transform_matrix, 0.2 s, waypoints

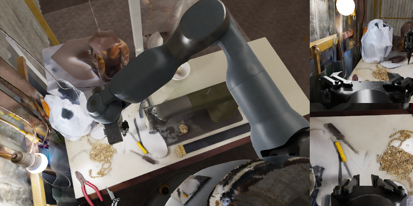R 406 13 67, -3 1 -100, 41 91 0, 27. L 292 221 112, 95 -11 -30, -12 -99 0, 103. Camera 142 62 939, 30 -27 -92, -67 -74 0
right matrix: -0.911 0.412 -0.030 0.406 0.412 0.911 0.011 0.013 0.032 -0.002 -0.999 0.067; gripper: 0.027
left matrix: 0.298 -0.119 0.947 0.292 -0.036 -0.993 -0.113 0.221 0.954 -0.001 -0.300 0.112; gripper: 0.103

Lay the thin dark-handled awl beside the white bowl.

right matrix: -0.966 0.256 -0.024 0.376 0.256 0.967 0.007 0.013 0.025 0.000 -1.000 0.068
